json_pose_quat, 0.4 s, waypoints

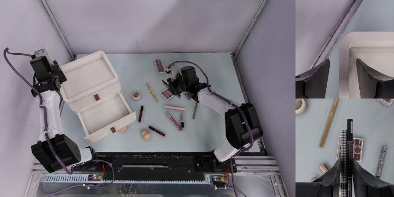R 388 -97 123, 60 53 -61, 69 -73 5, 18. L 350 474 270, 74 44 -51, 51 -86 0, 44. Camera -175 7 949, 51 3 -86, 1 -100 -2
{"right": {"position": [0.388, -0.097, 0.123], "rotation": [0.145, -0.829, -0.341, -0.420], "gripper": 0.018}, "left": {"position": [0.350, 0.474, 0.270], "rotation": [0.131, -0.838, -0.230, -0.478], "gripper": 0.044}}

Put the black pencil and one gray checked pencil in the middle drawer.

{"right": {"position": [0.299, 0.034, 0.192], "rotation": [0.217, -0.719, -0.537, -0.384], "gripper": 0.000}}
